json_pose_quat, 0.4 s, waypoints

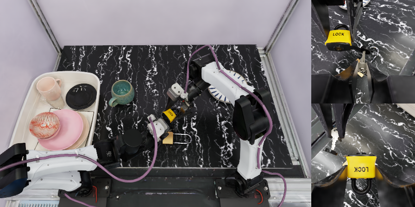R 245 -30 177, -51 73 -47, 78 61 11, 47. L 168 -5 182, 60 -76 -27, -80 -59 -10, 18. Camera -176 11 962, 51 2 -86, 1 -100 -2
{"right": {"position": [0.245, -0.030, 0.177], "rotation": [0.443, -0.350, -0.781, -0.266], "gripper": 0.047}, "left": {"position": [0.168, -0.005, 0.182], "rotation": [0.235, 0.697, -0.385, 0.559], "gripper": 0.018}}

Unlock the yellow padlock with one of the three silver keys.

{"right": {"gripper": 0.003}, "left": {"position": [0.170, 0.016, 0.183], "rotation": [0.223, 0.705, -0.368, 0.564], "gripper": 0.000}}
